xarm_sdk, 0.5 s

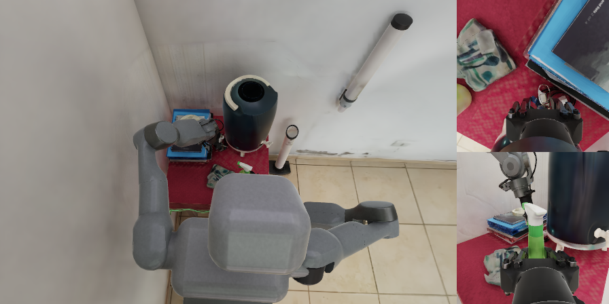R 417 -57 124, 71 63 -31, 66 -75 0, 34. L 591 91 51, 13 -18 -98, 80 59 0, 47. Camera -43 2 1305, 44 3 -90, 5 -100 0
right.set_servo_cartesian([416.8, -57.3, 124.4, -179.1, -72.1, 40.4])
right.set_gripper_position(327)
left.set_servo_cartesian([591.0, 91.5, 51.3, -180.0, 12.6, 126.4])
left.set_gripper_position(444)

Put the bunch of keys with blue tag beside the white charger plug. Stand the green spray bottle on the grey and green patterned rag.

right.set_gripper_position(0)
left.set_servo_cartesian([595.6, 87.9, 38.5, -180.0, 12.7, 126.3])
left.set_gripper_position(14)
